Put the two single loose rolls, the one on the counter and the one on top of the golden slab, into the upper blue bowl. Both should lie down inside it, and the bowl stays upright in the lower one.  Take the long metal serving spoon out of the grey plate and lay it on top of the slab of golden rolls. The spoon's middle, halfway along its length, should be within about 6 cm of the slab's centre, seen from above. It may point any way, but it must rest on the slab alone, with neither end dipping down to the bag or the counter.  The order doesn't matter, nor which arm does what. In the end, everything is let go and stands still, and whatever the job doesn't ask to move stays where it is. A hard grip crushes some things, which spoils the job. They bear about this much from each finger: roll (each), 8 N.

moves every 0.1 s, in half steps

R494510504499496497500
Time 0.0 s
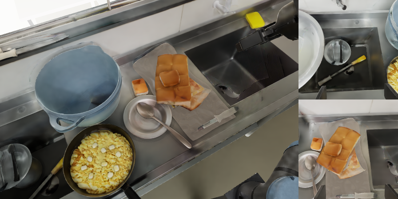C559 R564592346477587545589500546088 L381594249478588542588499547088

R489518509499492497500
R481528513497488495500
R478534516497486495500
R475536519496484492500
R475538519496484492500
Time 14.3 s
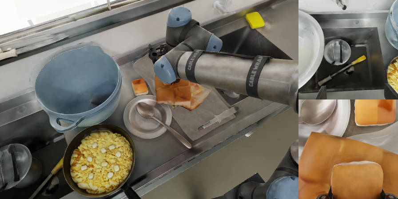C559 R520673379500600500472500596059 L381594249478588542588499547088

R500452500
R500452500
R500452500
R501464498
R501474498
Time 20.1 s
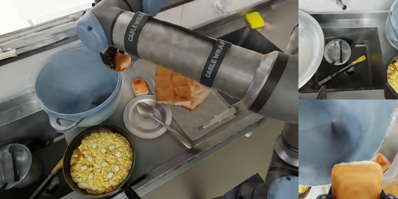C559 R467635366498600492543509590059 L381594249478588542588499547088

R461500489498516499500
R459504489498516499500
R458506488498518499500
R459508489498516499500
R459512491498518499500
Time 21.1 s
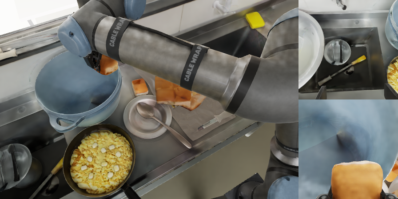C559 R455637363496599490559510580059 L381594249478588542588499547088

R465526491498516499500
R463530492497518501500
R461532491497518501500
R459534491497518501500
R459534491496518499500
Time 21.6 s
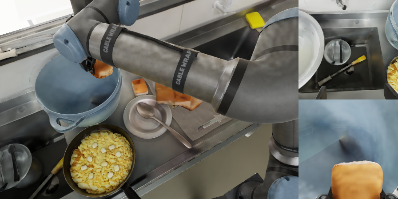C559 R450641362495599490566511575059 L381594249478588542588499547088

R463532490496518499500
R465534491496518499500
R467536491498518499500
R466538493498518499500
R465540493498518499500
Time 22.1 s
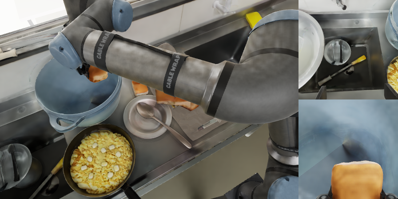C559 R445645360495599489573512568059 L381594249478588542588499547088

R465542493498518499500
R465542491498518499500
R465542491498518499500
R471538493498514499500
R471538493498514499500
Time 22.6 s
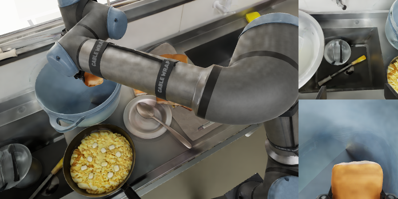C559 R440651359494599489578512561059 L381594249478588542588499547088

R473540493498514499500
R471542493497516501500
R471544493497516501500
R471546493498516499500
R471548493496516499500
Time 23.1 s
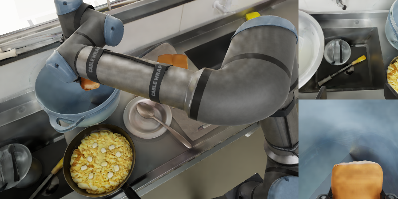C559 R436656359492599488583513554059 L381594249478588542588499547088

R471548493496516499500
R471546493496516499500
R469544492498516499500
R471546493498514499500
R471546493498514499500
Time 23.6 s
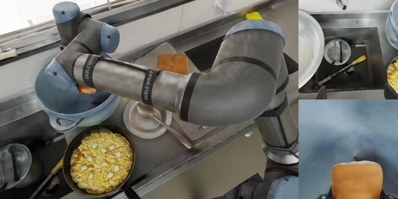C559 R432662358492599488587513547059 L381594249478588542588499547088

R471546493498514499500
R471546493498514499500
R471546493498514499500
R471546493498514499500
R471548493498512499500
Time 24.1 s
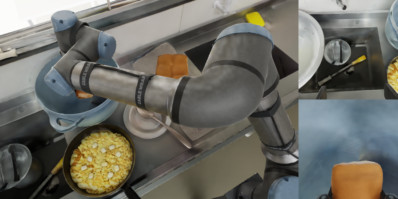C559 R428668357491599488590513541059 L381594249478588542588499547088

R473548493498510499500
R473548491498508499500
R475548492498508499500
R475548492498506499500
R475548492500506500500
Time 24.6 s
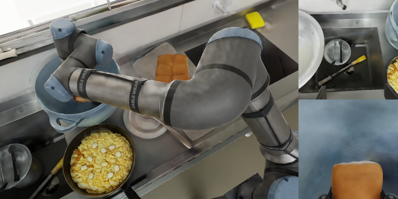C559 R424675356491599487592513536059 L381594249478588542588499547088

R477546493
R477544493500504500500
R481542494
R483538494500504500500
R485532495
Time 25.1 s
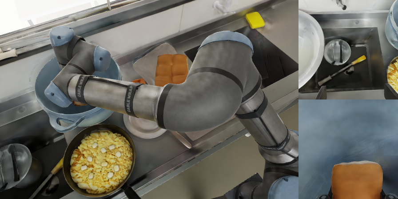C559 R421680355490599487593513534059 L381594249478588542588499547088

R489530496
R490528497
R492528498
R495526496
R495526496
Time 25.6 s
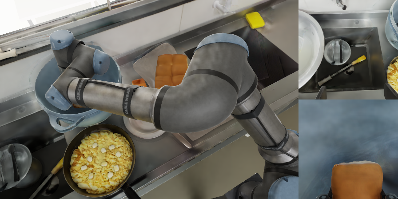C559 R419683354490599488593514534059 L381594249478588542588499547088

R497524497
R497524497
R497524497
R499522497
R499520496
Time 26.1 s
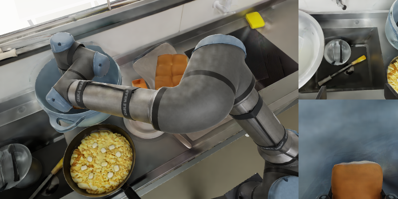C559 R419686354490599488593514534059 L381594249478588542588499547088

R499520496
R499518496
R499518497
R499518497
R499516497
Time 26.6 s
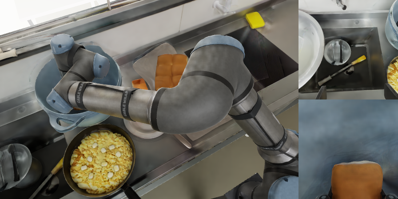C559 R418687354490599488593514534059 L381594249478588542588499547088

R499516497
R499516497
R501516498
R501516498
R501516498
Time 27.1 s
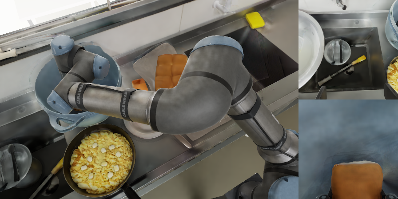C559 R418688354490599488593514534059 L381594249478588542588499547088

R501516498
R501514498
R501512498
R501510498
R501510498
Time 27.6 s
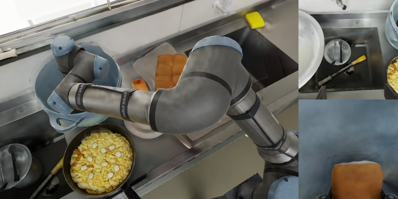C559 R418689354490599488593514534059 L381594249478588542588499547088

R501508498
R501506498
R501504498
hold
hold
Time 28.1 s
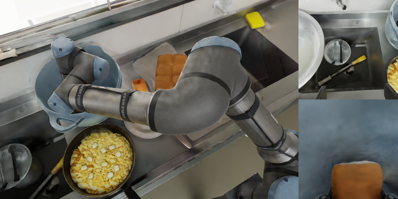C559 R418690353490599487593513534059 L381594249478588542588499547088

hold
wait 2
R500498500500500500519
R500496500500500500519
R500496500500500500519
R500496500500500500519
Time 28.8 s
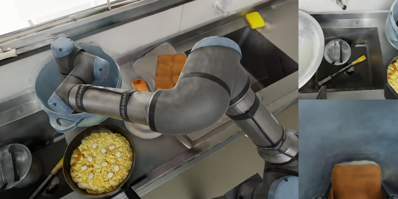C559 R418691353490599487593513534072 L381594249478588542588499547088

R501484503500500500511
R503472505
R504460506
R504452508
R506450508
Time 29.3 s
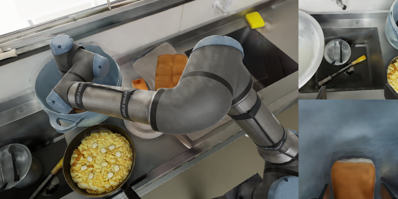C559 R419687354491599487593513534078 L381594249478588542588499547088

R506450508
R510450509
R511450510
R515450511
R515450511
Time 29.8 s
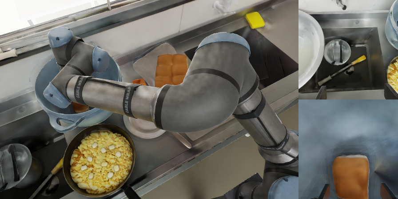C559 R420680355491599487593513534078 L381594249478588542588499547088

R514458509
R518458510
R520460511
R523460512
R527460513
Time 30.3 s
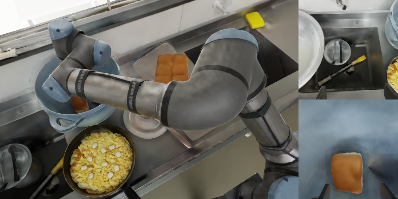C559 R423674356491599488593513534078 L381594249478588542588499547088

R530460512
R530460512
R524468510
R525468508
R525468508
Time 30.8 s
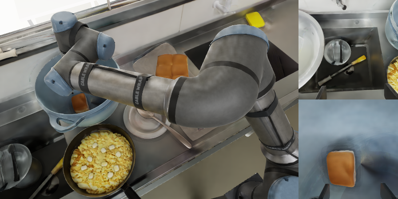C559 R427669358491599488593513534078 L381594249478588542588499547088

R529466509
R530462512
R530462512
R530460512
R532460511
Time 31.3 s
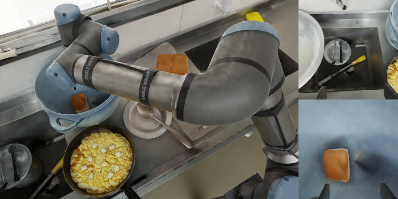C559 R431663359491599488593513534078 L381594249478588542588499547088

R527468509
R527468509
R527468509
R529466509
R530462512
